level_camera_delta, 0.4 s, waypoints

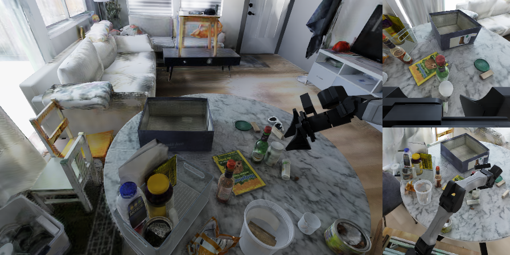R 390 458 519, -72 65 24, 32 0 95, 74. Camera 583, 3 62 79, 100 -5 0

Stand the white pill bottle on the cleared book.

R476558511498501491500
